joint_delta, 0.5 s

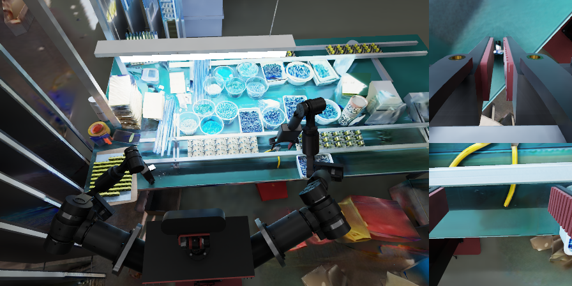R joints -69 61 126 -111 44 141 16, 454 -432 138, 3 1 -100, -1 -100 -1, 86. L joints 55 84 -65 -110 -36 121 -18, 344 285 16, 0 -1 -100, -76 -65 1, 9. Camera -151 -43 1285, 50 -3 -87, -5 -100 0

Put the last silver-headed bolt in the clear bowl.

L362504442511432596472491
